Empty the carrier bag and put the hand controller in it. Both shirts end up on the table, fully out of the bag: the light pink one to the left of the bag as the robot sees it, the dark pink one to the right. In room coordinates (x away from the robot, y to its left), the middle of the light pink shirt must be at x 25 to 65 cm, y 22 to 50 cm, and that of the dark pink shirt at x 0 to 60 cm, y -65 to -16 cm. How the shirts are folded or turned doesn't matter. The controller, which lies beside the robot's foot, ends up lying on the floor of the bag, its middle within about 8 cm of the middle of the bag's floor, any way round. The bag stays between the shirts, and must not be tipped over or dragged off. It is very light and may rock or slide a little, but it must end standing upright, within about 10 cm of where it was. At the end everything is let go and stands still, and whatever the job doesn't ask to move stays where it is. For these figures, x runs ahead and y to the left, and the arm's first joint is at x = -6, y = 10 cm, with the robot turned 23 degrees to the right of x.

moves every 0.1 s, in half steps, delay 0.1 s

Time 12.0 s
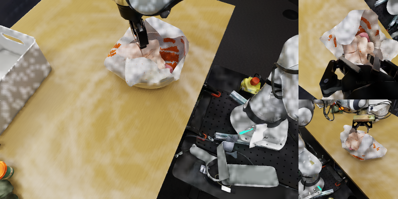C563 R493622371510599510536506407088e595521327

hold
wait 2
R507524501
R512548503
R516568506
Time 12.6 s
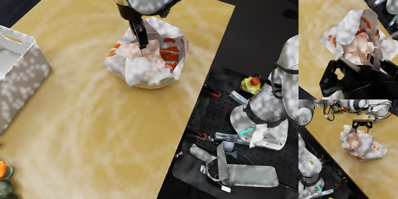C563 R494625371511599509536505407088e594521327

R517582508
R513580509
R510572508
R509560509502498505500
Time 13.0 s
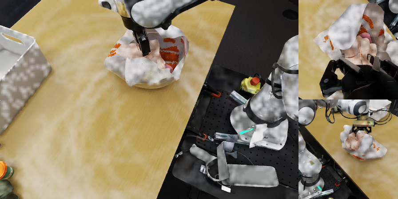C563 R496635372512599509535504407088e592522328

R506548508502498505500
R506540508502498505500
R506528508504498505500
R505524506504498505500
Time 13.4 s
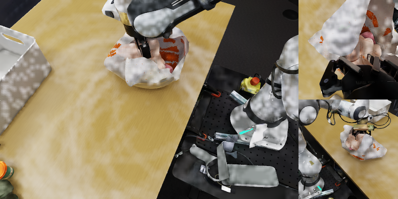C563 R496640372511599508535504407088e589522329

R505522506504498505500
R506524508
R506526508
R507528510
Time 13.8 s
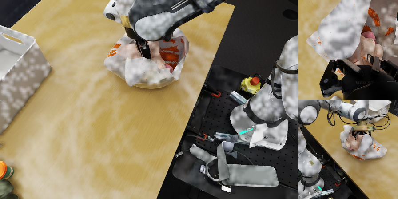C563 R496642372511599508535504407088e589522329

R506526508
R508520507503498503460
R507516506503498503460
R507514506503498503460
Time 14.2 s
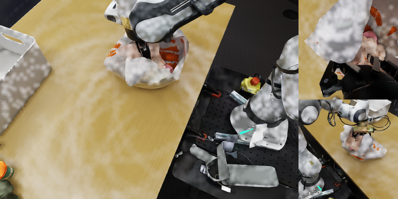C563 R495643373510599509535505406073e588522329

R512518503503498501460
R518524501502498499460
R522526499502498499460
R523528498502498499460
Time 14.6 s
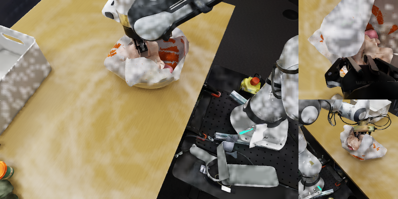C563 R494642374509599509535506406052e588522329

R523528498502498499460
R523528498502498499460
R523528498
R523528498
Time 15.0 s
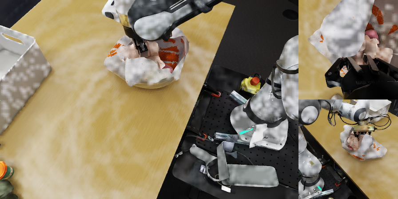C563 R494642374509599509535506406051e588522329

R523528498
R523528498
R523528498
R523528498
R523528498
R523528498
R523528498
R523528498
R523528498
R523528498
R523514498502496499490
R523500496501494497490
R523486496501494497490
R522472495501492497490
R522460495502492499490
R519450494502490499490
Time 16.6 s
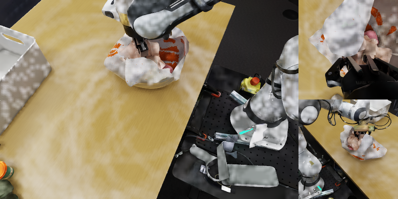C563 R495641374510599509536505407049e589522329

R515456495503492501490
R513464494503492501490
R511474495503494501490
R511482495503494501490
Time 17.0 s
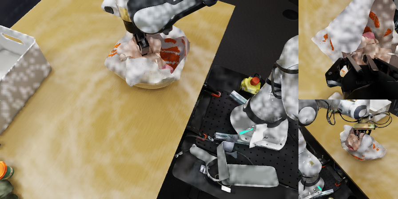C563 R495637374510599509537505407049e591522328

R511486495503494501490
R511486495503494501490
R511486495503494501490
R512488497
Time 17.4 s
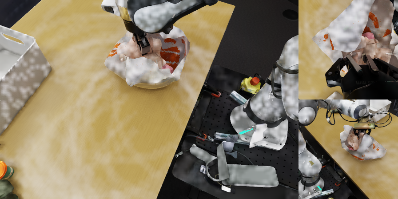C563 R495635373510599509538505408049e592522328

R511494500
R509500500
R507504501
R502506504
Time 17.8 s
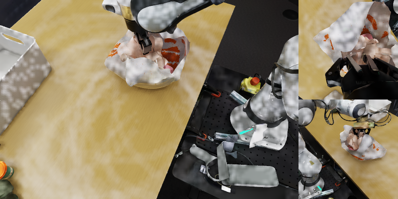C563 R497634372510599510540505408049e594521327

R497504503
R495502502
R493502503
R493502503
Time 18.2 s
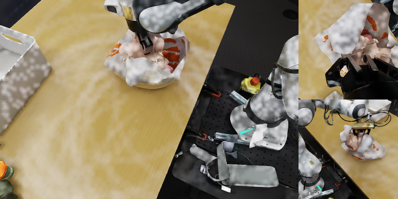C563 R497635373510599510540505408049e594521327

R493502503
R495502502
R495502502
R496502502
R496502502
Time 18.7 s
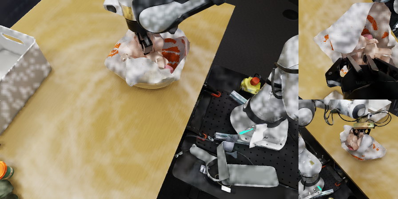C563 R497635373509599510540506408049e594521327

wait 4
R504488494499492498490
R508472488499482498490
R511468486497468497490
R515466484496460495490
R519466485495454494490
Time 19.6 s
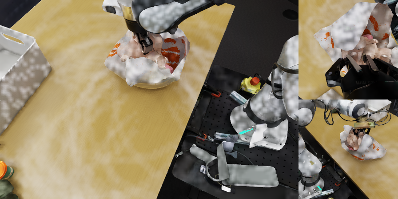C563 R496633372508599511551505414049e595521327

R524466485495452494490
R524468485495450494490
R526468484495450494490
R527470483495450494490
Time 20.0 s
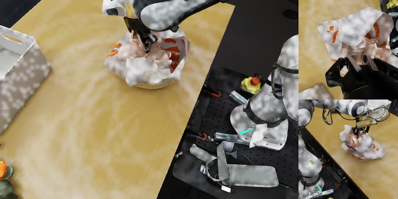C563 R497631371508599511571502429049e597521327

R529470482495450494490
R529470482495450494490
R529470482495450494490
R531454481495458494490
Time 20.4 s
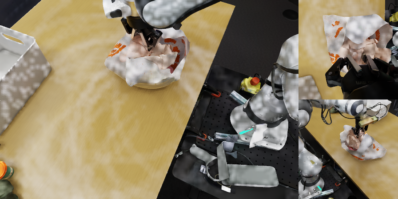C563 R498628370508599511586498449049e599521326

R531438481496466495490
R528410485498480496490
R524388489499488498490
R518374492499494498490
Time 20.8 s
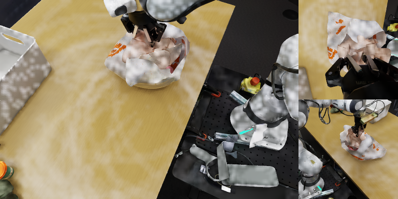C563 R500620368509599511592496461048e604521326

R516370493
R515372493
R512374492
R511386491
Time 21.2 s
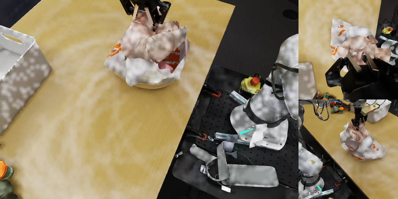C563 R500602369508599511592497462048e608521325

R510396489
R509428487
R510456484
R510478484
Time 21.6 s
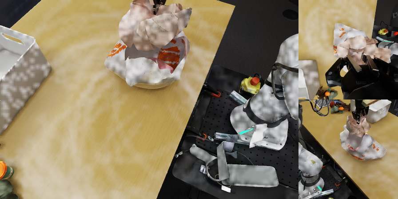C563 R500590370508599512592497462048e609521325

R512490483
R512490483
R510490484
R509490487
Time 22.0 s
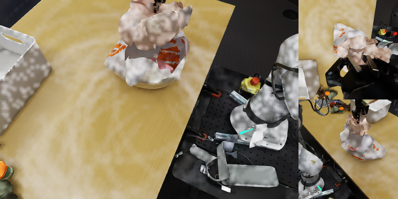C563 R501590369509599511592496462048e609521325

R507490490
R506494493
R503496497
R501500497
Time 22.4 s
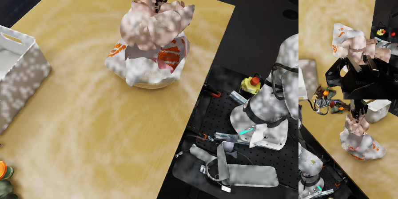C563 R502589368509599511593495463048e609521324

hold
hold
R501504502
R501504502
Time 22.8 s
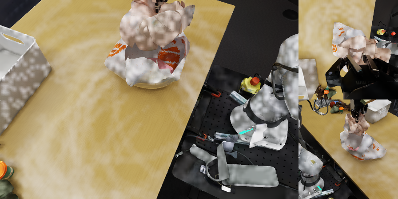C563 R502589368509599510593495463048e610521324

R501504502
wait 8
R497488479
R495476456
R488468431501506502490
